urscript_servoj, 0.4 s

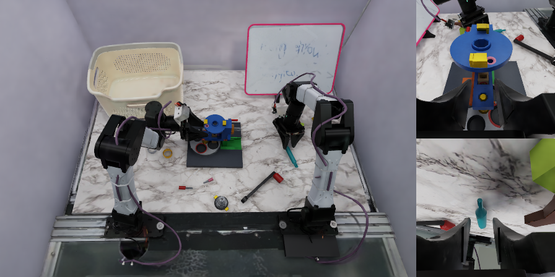R joints 3 127 93 -72 -4 -16, 315 -288 29, -28 6 -96, 28 -95 -14, 36. L joints -15 113 45 69 78 -1, 331 54 126, -3 -100 -1, -100 3 1, 38. Camera -168 55 940, 49 -1 -87, -1 -100 1
servoj([0.0551, 2.2090, 1.6303, -1.2640, -0.0614, -0.2744]) # right
rq_move(154) # right
servoj([-0.2647, 1.9796, 0.7838, 1.2104, 1.3563, -0.0148]) # left
rq_move(150) # left

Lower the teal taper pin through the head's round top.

servoj([0.0544, 2.2369, 1.6208, -1.2360, -0.0885, -0.2849]) # right
rq_move(156) # right
